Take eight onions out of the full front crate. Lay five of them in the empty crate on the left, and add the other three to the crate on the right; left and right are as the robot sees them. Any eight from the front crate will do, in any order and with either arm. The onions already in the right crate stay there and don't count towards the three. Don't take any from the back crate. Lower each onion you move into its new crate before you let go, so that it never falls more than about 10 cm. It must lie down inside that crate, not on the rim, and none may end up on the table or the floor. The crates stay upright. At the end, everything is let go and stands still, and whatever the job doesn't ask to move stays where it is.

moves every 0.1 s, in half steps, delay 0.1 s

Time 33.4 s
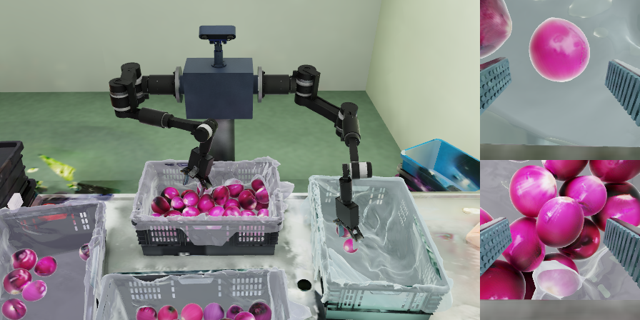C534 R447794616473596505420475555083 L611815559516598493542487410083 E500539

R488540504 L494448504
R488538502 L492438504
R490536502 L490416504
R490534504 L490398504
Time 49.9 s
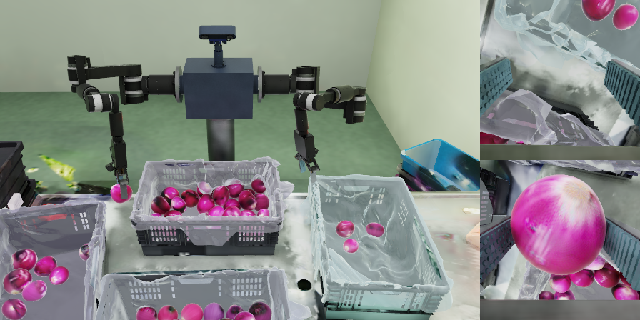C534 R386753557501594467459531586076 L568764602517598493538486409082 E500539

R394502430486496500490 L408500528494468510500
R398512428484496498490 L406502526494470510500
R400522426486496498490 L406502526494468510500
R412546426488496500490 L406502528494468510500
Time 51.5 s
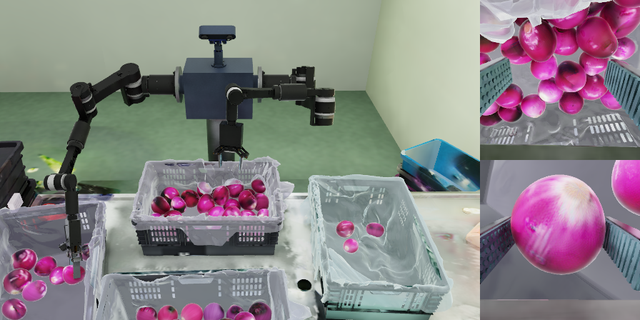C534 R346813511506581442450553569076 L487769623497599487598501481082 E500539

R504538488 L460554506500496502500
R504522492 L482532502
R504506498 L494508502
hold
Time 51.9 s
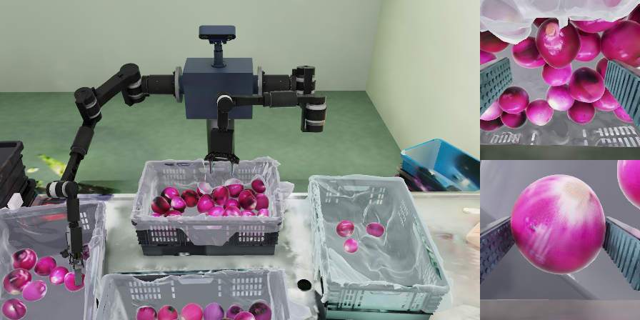C534 R347819510506581442451553569076 L479777625496599486599502484082 E500539

hold
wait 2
R498500500500502498514 L498526500496498502500
R498498498500502498510 L496554500492498502500
R498498500500500500509 L496570498492498502500
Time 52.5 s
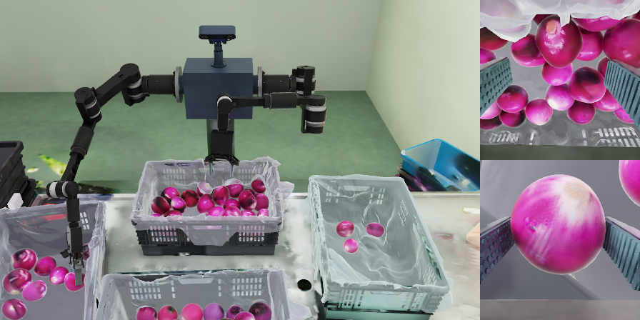C534 R347819510506581442451553569078 L479781624495599484599502486082 E500539

R498500500500500500505 L496576494492498502500
R498484512 L496562492
R498468522 L496546494
R492448530 L498540496
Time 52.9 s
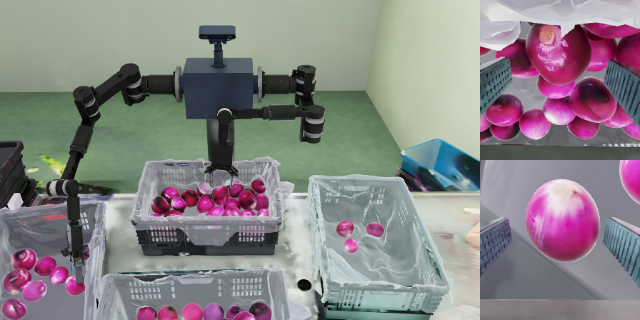C534 R347816510506581441451554568083 L478795623495598480599503487082 E500539

R492434536 L498540494
R488410538 L498536494
R488392540 L498534494
R490380538 L498520498
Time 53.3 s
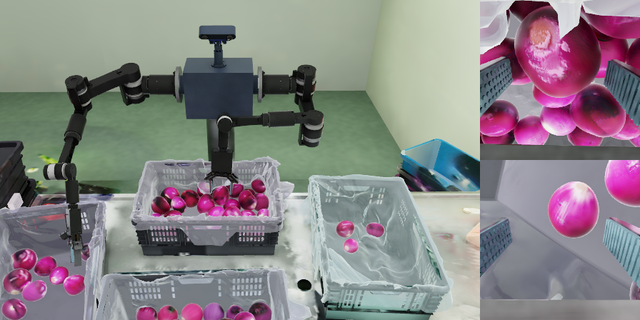C534 R347800518506581441451554568083 L478803621495598480599503487082 E500539

R490378538 L500508500
R490382536 L500502500500500500479
R492388534 L500500500500500500479
R494410526 L500500500500500500485
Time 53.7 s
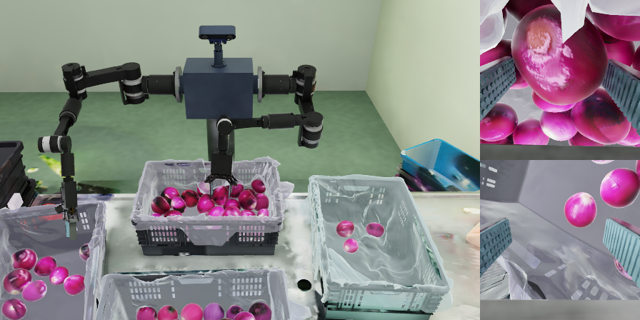C534 R346775526506581441450554568083 L477805621494598480599503487077 E500539

R498430520 L500500500500500500486
R498466510 L500500500500500500486
R498490502 L500500500500500500486
hold
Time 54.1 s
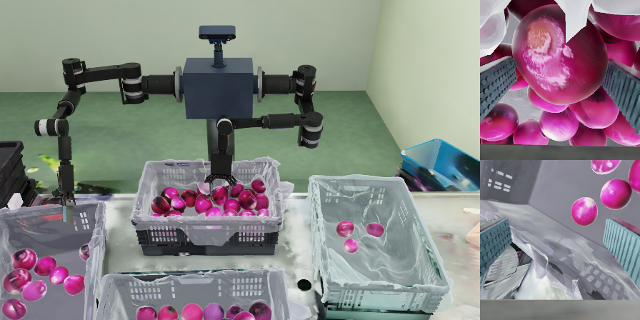C534 R345763530506580440451554568083 L477805621494598480599503487076 E500539

hold
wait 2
L500480502
L502460504
L504434504
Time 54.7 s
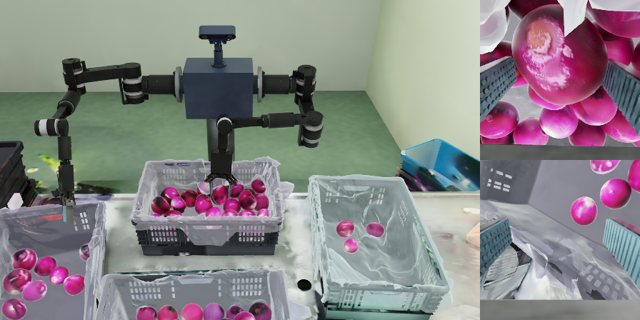C534 R345763530506580441451554568083 L477802621494598480599503487076 E500539

L504416508
L512394504
L522380502
L542382494
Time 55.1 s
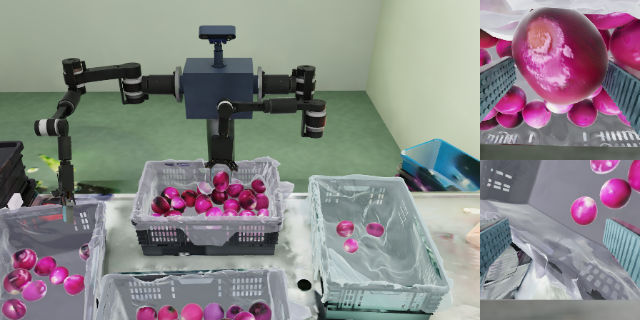C534 R345763530506580441451554568083 L479782623494598480599503487076 E500539

L558388490498498500490
L578406478
L594422470
L606442464502496500490
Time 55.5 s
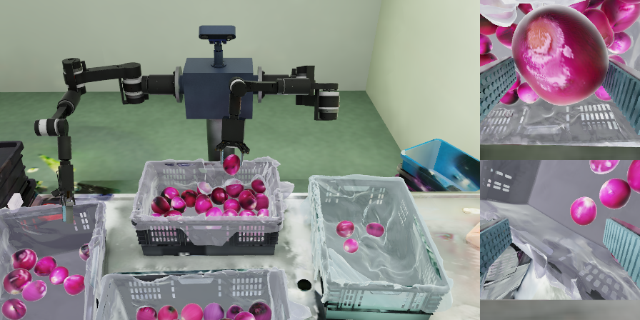C534 R345763530506580441451554568083 L493760620494598479599503486076 E500539

L614460460
L618478456
L620490454
L620496456500496502490
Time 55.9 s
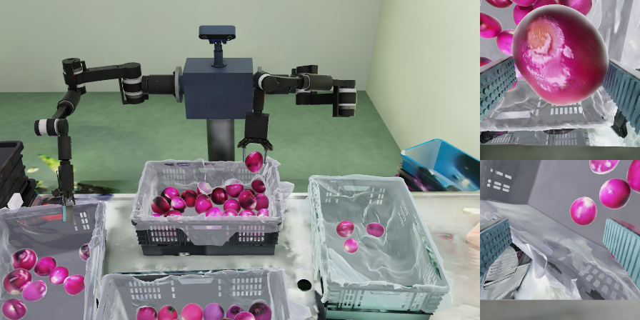C534 R345763530506580441451554568083 L517753612495598480599503487076 E500539

L620500456500494502490
L620498456
L620498456
L620500456502496500490
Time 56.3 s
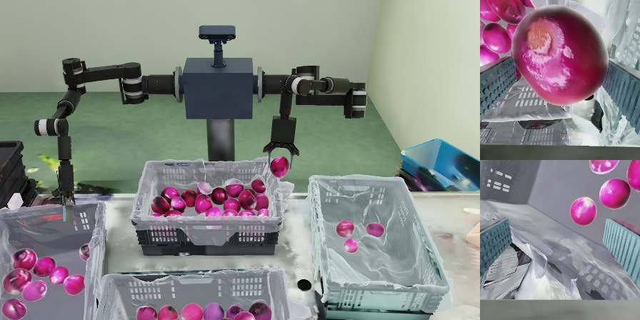C534 R345763530506580441451554568083 L543752602494598480599503488076 E500539

L620500456
L620500456502496500490
L620500456
L620500456500494502490
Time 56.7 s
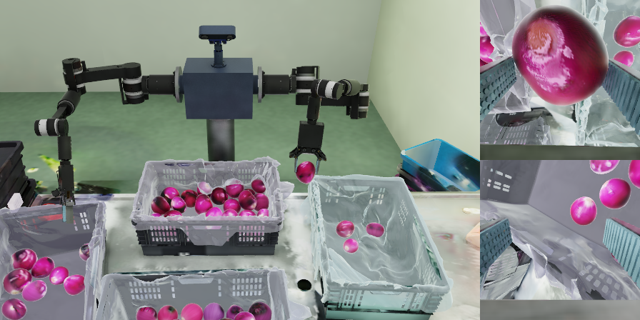C534 R345763530506580441451554568083 L569752593495598481599503488076 E500539

L618500458
L620500458
L618500458
L620506456502496500490
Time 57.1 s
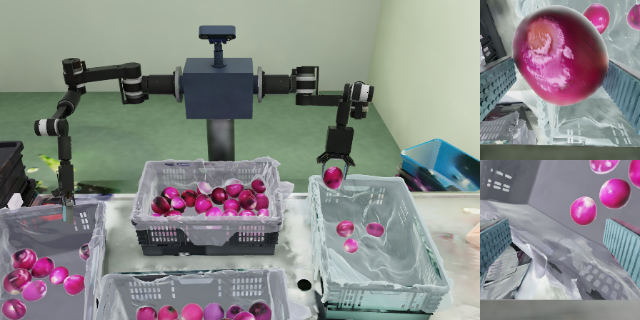C534 R345763530506580441451554568083 L595752583495598481599503490076 E500539

L618512456
L612528456
L608542456
L594566460502496500490
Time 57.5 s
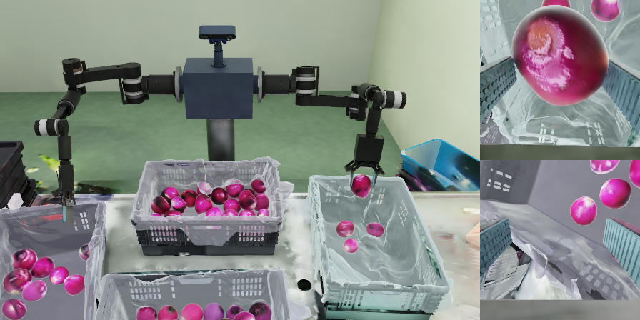C534 R345763530506580441451554568083 L621756574495598482600503491076 E500539

L580586464
L560604470
L544614474
L526622480
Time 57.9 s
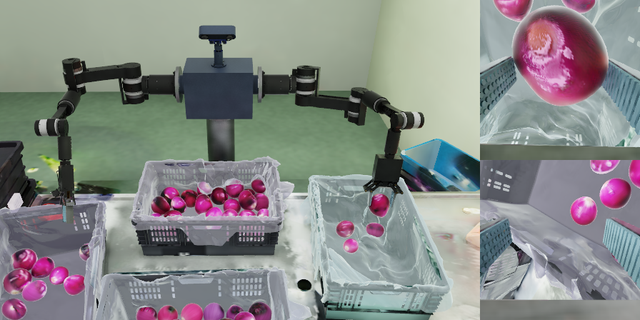C534 R345763530506580441451554568083 L637776566496598482600503493076 E500539

L510622484
L502608492
L498592494
L498568496
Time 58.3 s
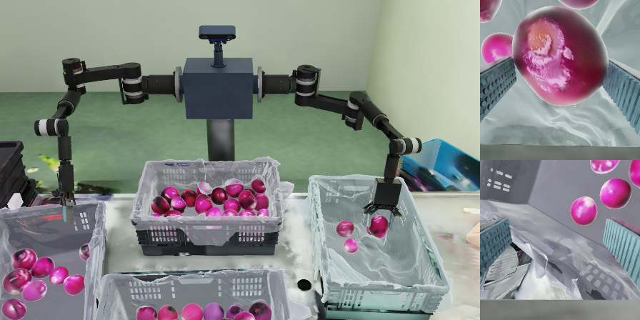C534 R345763530506580441451554568083 L640800564496598483600503493076 E500539

L498550498
L498542496
L498540498
L498522498
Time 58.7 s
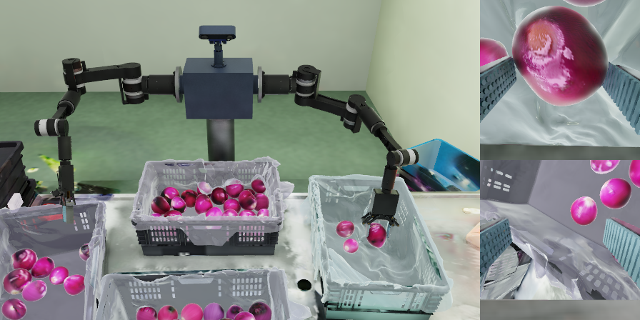C534 R345763530506580441451554568083 L640812563496598483600503493076 E500539

L498506500
hold
hold
hold
L500498498500498498514
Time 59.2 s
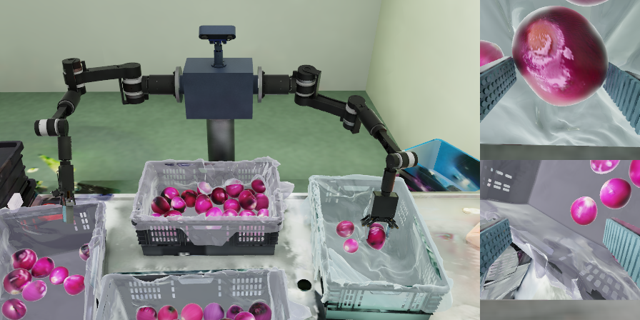C534 R345763530506580441451554568083 L640813563496598483600503493076 E500539

L500498498500496498508
L500498498500498500507
hold
L498480502
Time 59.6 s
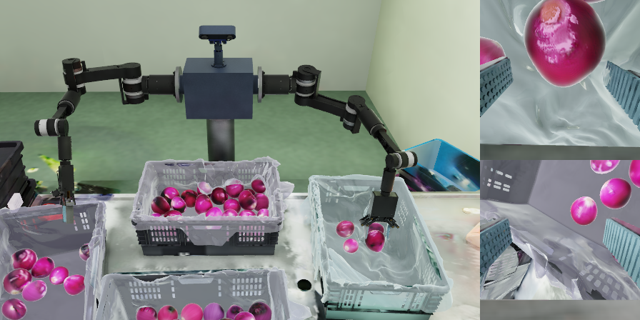C534 R345763530506580441451554568083 L639813562497598483600502494082 E500539

L500460506
L502436510
L502420510
L492398510
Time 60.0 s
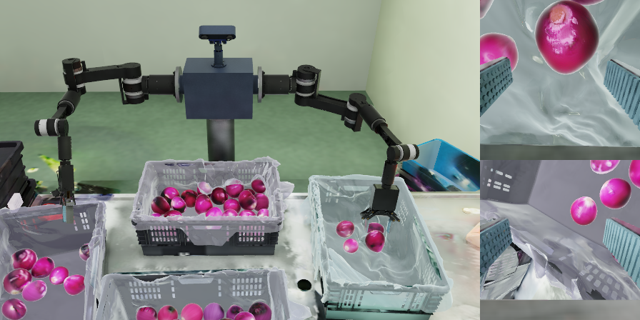C534 R345763530506580441451554568083 L639803563496598482600503494082 E500539

L480382512502500500500
L458384520502500502500
L444392530
L424412536502498502500
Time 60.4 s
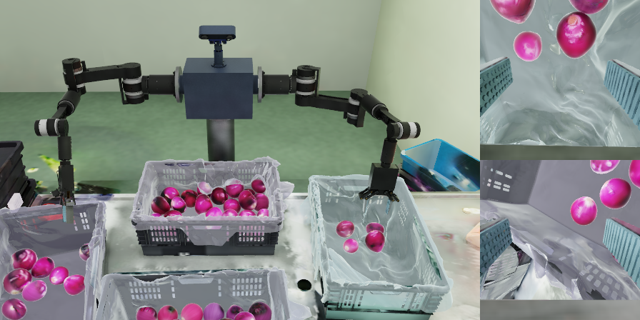C534 R345763530506580441451554568083 L632779567495599484600504494082 E500539

L406428538
L396450540502498502500
L388468538
L384486538502498502500
